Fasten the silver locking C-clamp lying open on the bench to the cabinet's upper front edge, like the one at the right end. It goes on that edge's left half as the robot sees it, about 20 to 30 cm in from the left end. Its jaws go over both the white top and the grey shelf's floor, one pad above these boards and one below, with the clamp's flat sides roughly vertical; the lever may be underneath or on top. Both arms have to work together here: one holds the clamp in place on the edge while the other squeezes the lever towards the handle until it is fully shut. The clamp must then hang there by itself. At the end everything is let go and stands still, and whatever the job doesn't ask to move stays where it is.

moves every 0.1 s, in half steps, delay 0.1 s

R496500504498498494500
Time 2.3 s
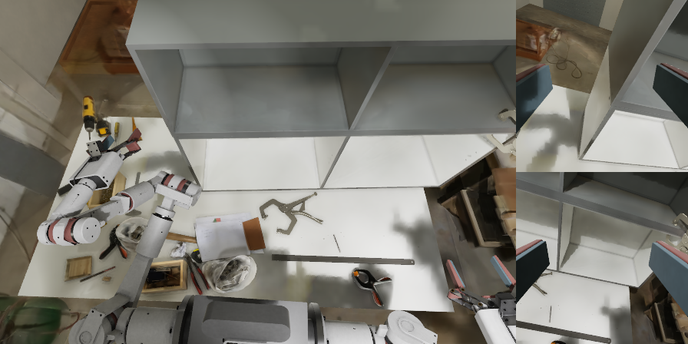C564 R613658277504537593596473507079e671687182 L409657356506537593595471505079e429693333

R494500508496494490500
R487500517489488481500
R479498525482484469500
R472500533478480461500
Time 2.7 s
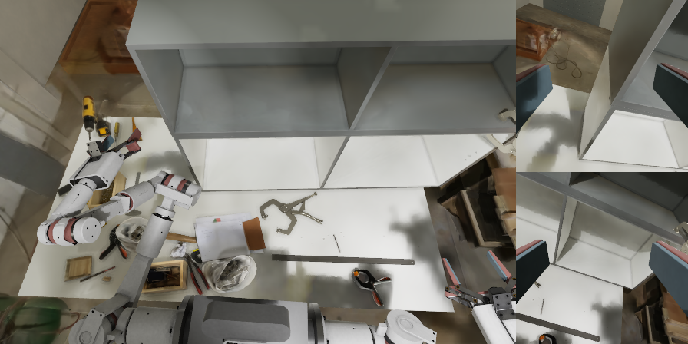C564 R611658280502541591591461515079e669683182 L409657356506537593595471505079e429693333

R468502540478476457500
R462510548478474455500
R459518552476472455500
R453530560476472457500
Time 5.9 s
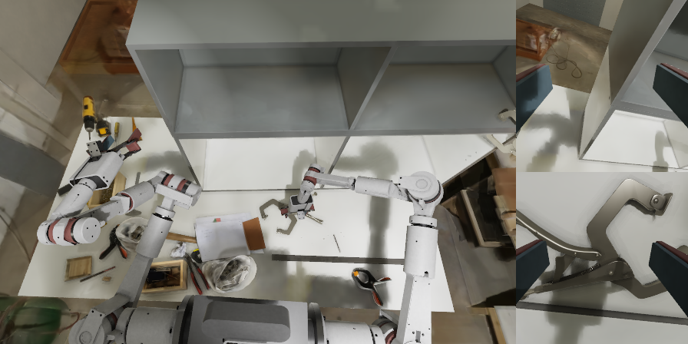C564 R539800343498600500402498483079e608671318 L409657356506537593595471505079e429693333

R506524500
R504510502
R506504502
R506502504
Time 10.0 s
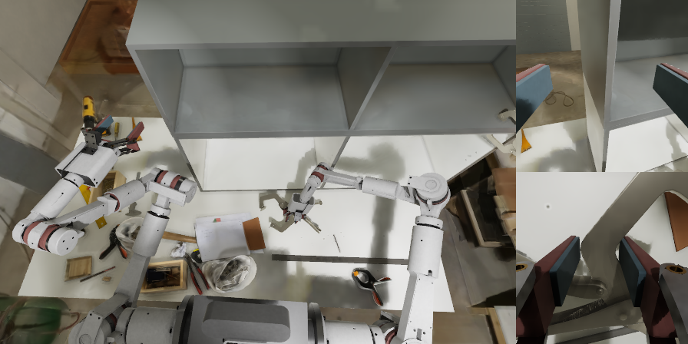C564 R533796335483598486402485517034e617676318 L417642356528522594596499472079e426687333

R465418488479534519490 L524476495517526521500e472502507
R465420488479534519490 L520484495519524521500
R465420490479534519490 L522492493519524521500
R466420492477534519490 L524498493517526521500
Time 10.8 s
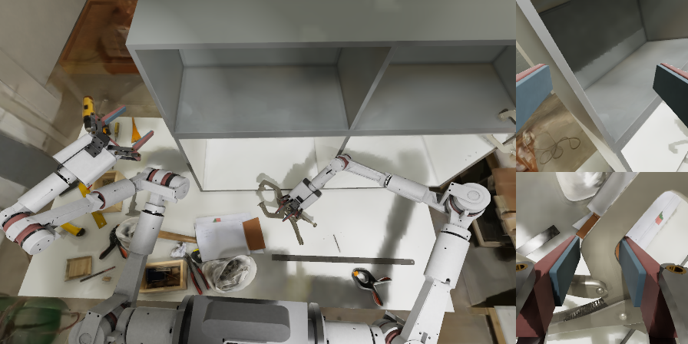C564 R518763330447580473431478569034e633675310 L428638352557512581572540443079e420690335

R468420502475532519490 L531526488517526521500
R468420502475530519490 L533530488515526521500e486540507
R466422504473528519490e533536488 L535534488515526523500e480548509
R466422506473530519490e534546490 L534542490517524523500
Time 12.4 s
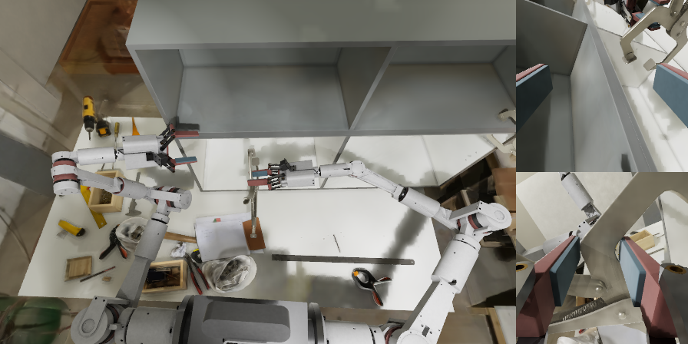C564 R489697342401517499506544590034e647693305 L458671352589534530479589460079e414724335

R469428520471518517490 L531540524513522519500e468518500
R473436517475514515490e485504513 L521538525511518517500
R479448515481512513490e487510513 L519528519509514514500
R485456511487510511490 L517520515507512512500
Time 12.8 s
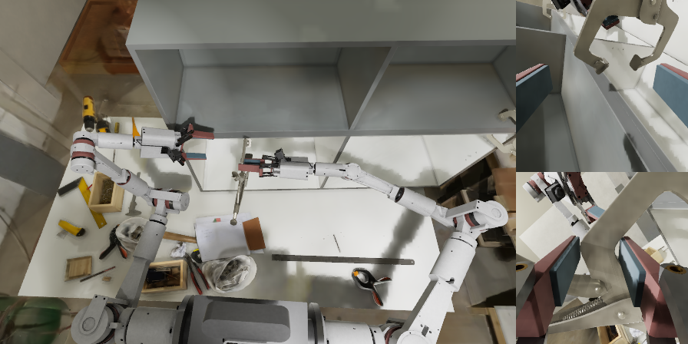C564 R483683347401505510511563577034e645692307 L465679356588544520462589474079e411727334

R490472506490508506490 L512514509504508508500e482502501
R492480502494504504490 L506510506502504504500e476506501
R496490502e496514506 L500506504
R500494500e498516504
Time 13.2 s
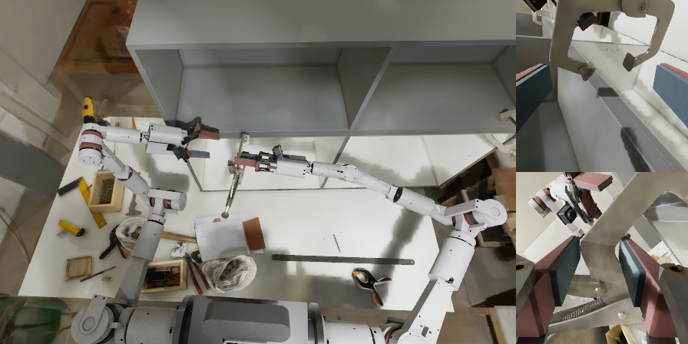C564 R481678347401502513511568573034e643692308 L467681358586547517456587479079e408728335

R502496500
R500496500
R500496502
R500494502
hold
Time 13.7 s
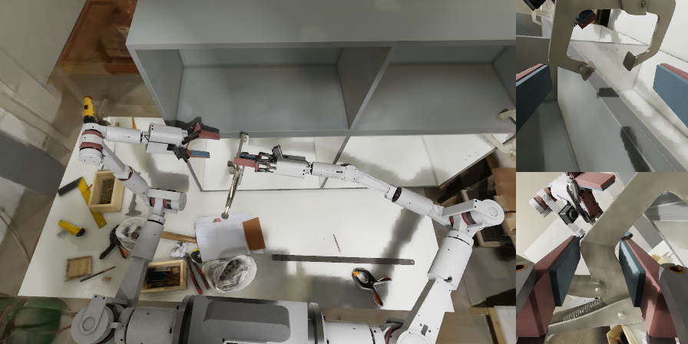C564 R481678347401502514511568573034e643694308 L467681358586547517456587479079e408728335

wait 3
R500502510 L504500500
R503502520 L508498502
R504504540498498500490 L516498505
R507506556e479546519 L524498509
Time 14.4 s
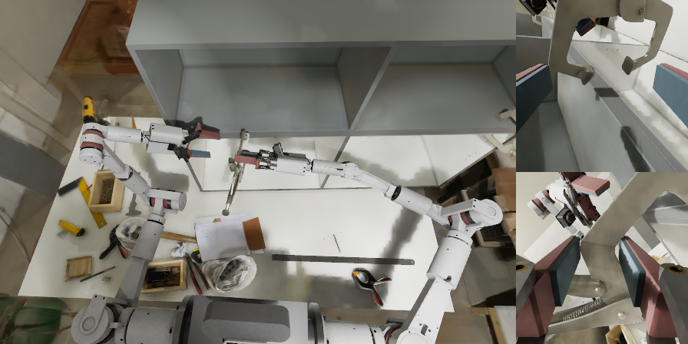C564 R481678352401502513510568572034e641696309 L468681359586547517456587479079e408727335

R507506562e475550521 L528498509e496500500
R507502562 L530496508e492500500
R507506554 L532500504
R506512548 L538500500
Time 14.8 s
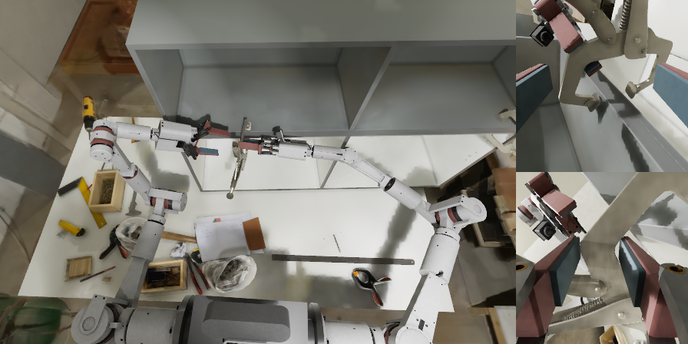C564 R483679363401502513511568572034e638703312 L474680360587547517456587480079e409727334

R503516526 L542500494
R500518508e492532504 L542500492
R500514500e494530502 L534500492e494502500
R500510500 L526500495e482502501
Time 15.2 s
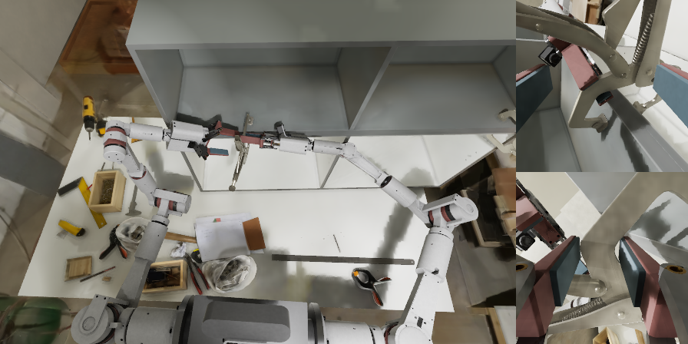C564 R484681369401501514511567573034e636707314 L483680359587547516456587479079e412727334

R498508498 L508510492500504500500
L501514482500508500500
L497522470500512498500
L496526462502518498500e484530493
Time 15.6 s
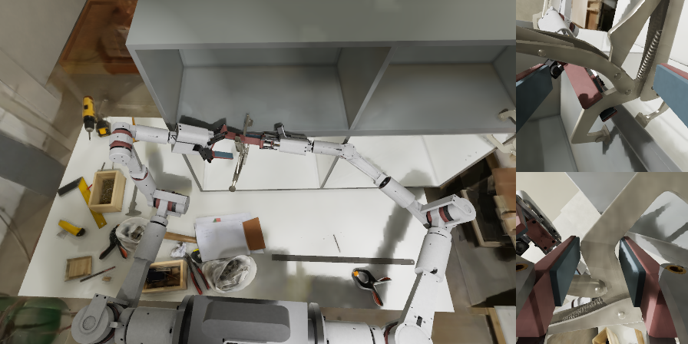C564 R484682369401501514511567573034e635709314 L485683356588547512456588482079e410730333

L496532462500520498500e482532493
L494536464500520498500
L496538466500522496500
L499540470498522496500
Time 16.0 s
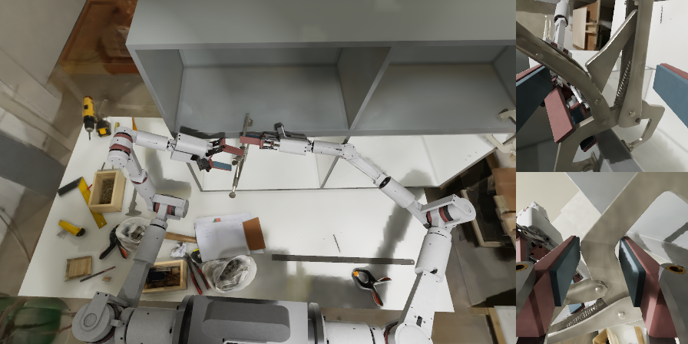C564 R484682369401501514511567573034e635709314 L484689348589545500455589489079e409737331

L503526474499512484500
L505508478499504470500e494582464
L505502478498500464500e494588456
L503502482496498466500
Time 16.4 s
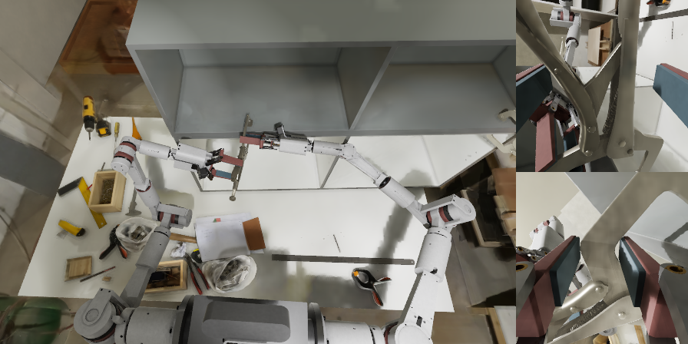C564 R484682369401501514511568573034e635709314 L485692343595531492468595492079e410750326

L505496478496498466500
L507494474498496464500
L505496478499498472500e499568448
Re496510502 L503498484497500480500e482548461
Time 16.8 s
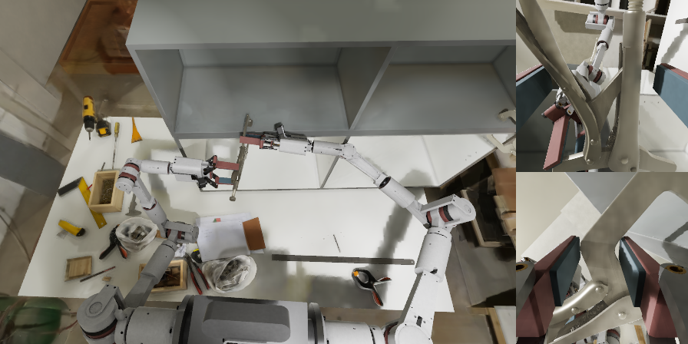C564 R484682369401501513511568573034e635709314 L486690338600503494497599489079e413767314

Re496510502 L502506494498498492481
L500510498500498498481
L500508498502500500469e474508495
L502510496502502502477e466508498
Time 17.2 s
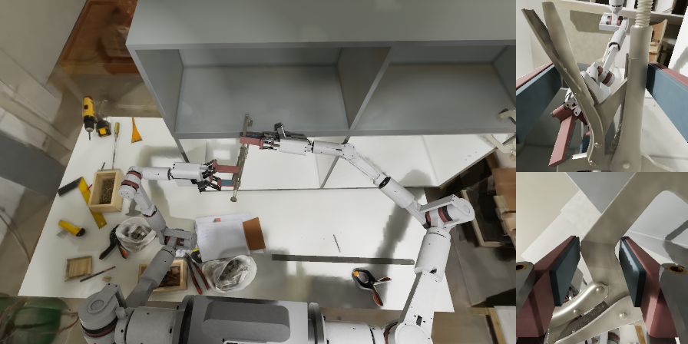C564 R484682369401501513511568573034e635710314 L486690337600498496502599489066e411772310

L502510498500500502466
L502506498500500500476
L500502500500500500478
L500500502500500500478e488500501
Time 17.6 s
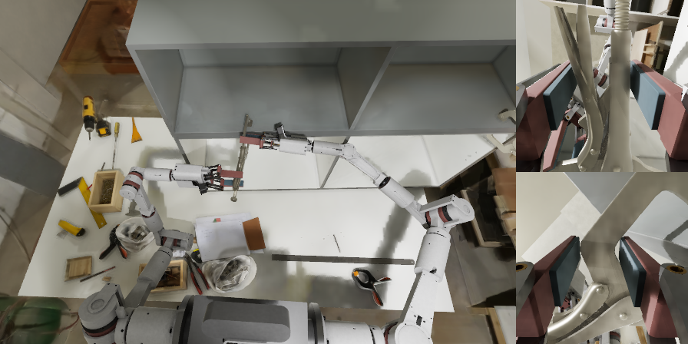C564 R484682369401501514511568572034e635710314 L486693336600500495500599489043e408773309

L498500502500500500478e488500501
L500500500
hold
hold
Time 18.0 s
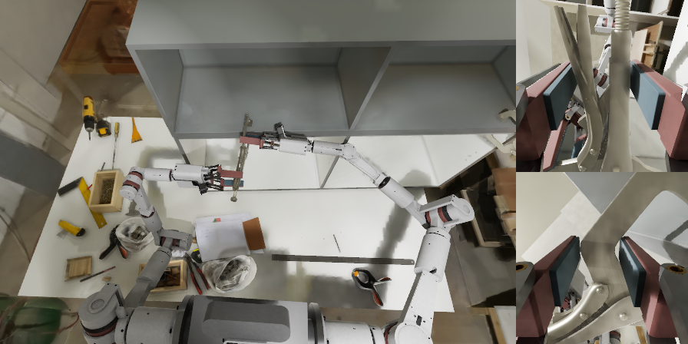C564 R484682369401501513511568572034e635710314 L486693336600500495500599489043e407773310

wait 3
R500500500500500500517 L500500500500500500528
R500500500500500500517 L500500500500500500528
R500500500500500500516 L500500500500500500523
R500500500502500498505 L500500500500500500506
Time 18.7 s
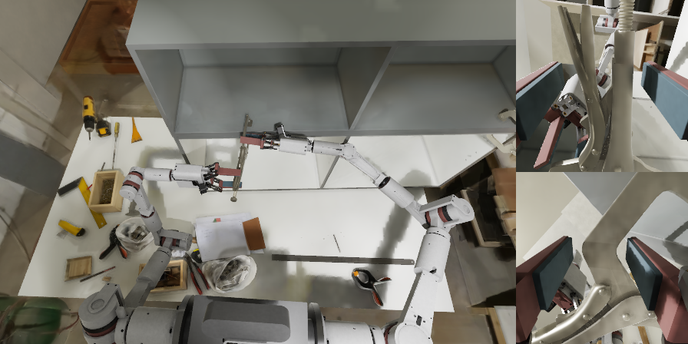C564 R484682369401501513510569571048e635710314 L486692337600500495500599489067e406773310

hold
hold
hold
R510500500 L490500500
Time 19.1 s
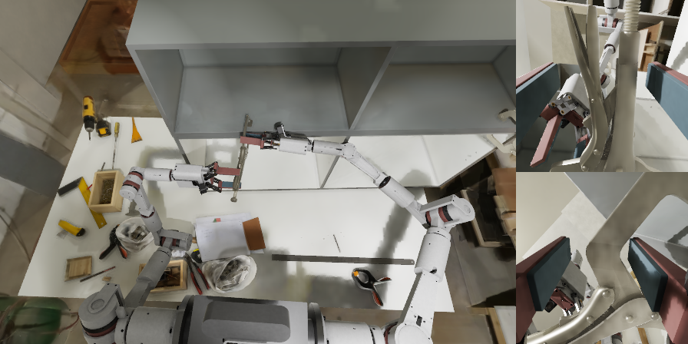C564 R484681368401501513510569572049e635710314 L486692337600500495500599489070e406773310

R518500497 L482500501
R538500496 L464500504
R552500493 L448500505
R561500485 L440500505
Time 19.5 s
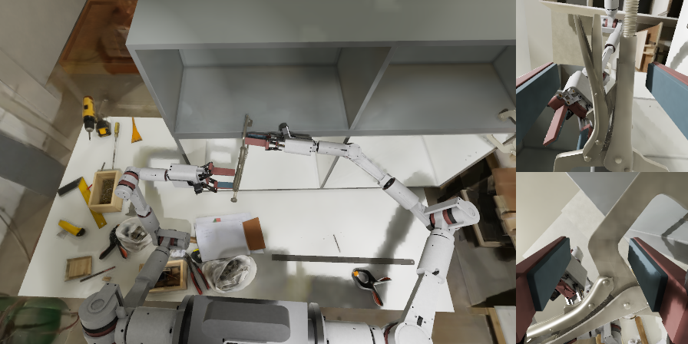C564 R489682367401501513511569572050e639710311 L481692336600499494500599489070e403773310

R561500473 L438500505
R552500467 L444500505
R544500466 L450500504
R531500474e527512477 L466500504
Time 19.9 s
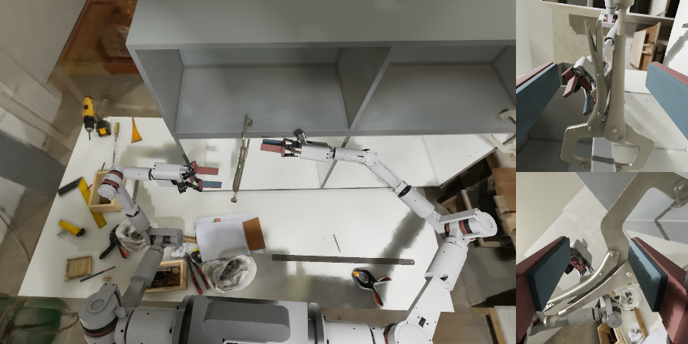C564 R500682361401501513511569572050e648711305 L469693337600499494500599489070e397773310

R519500485e513514487 L480500503
R508500494 L490500500
hold
hold
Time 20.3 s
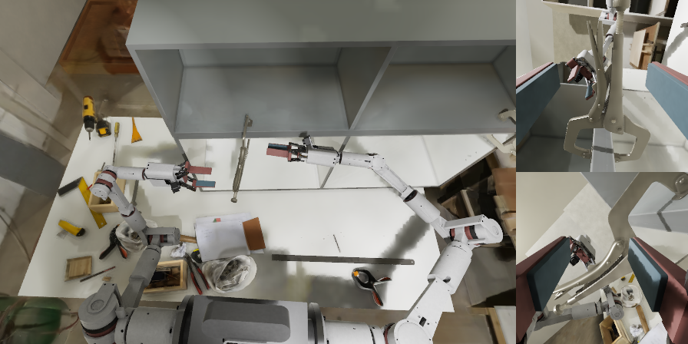C564 R504681358401501513511569572050e652713302 L465693337600499495500599489070e394773310

hold
hold
hold
hold
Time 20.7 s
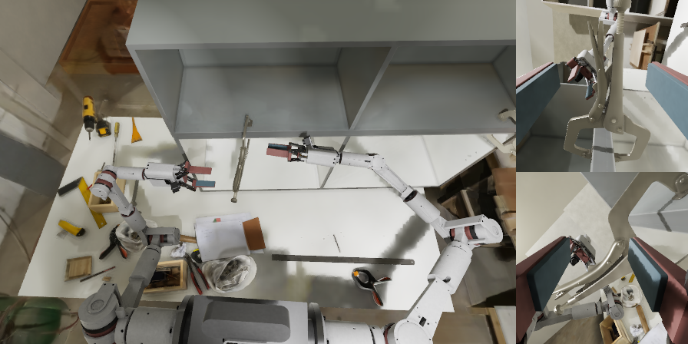C564 R504681358401501513511569572050e652713302 L465693337600499495500599489070e394773310

hold
hold
hold
hold
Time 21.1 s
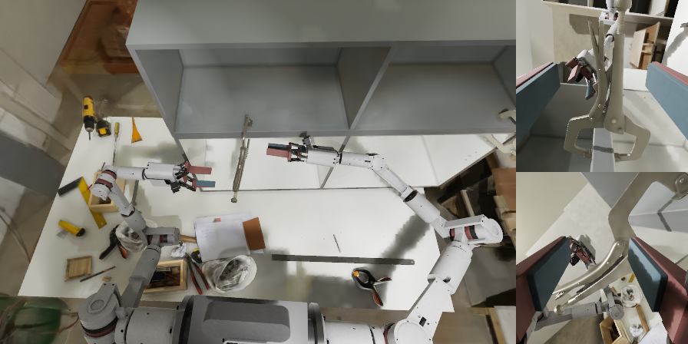C564 R504681358401501513511569572050e652713302 L465693337600499495500599489070e394773310

hold
hold
hold
hold
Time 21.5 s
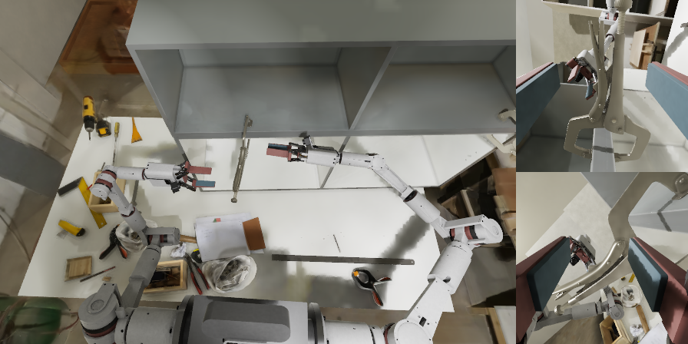C564 R504681358401501513511569572050e652713302 L465693337600499495500599489070e394773310

done
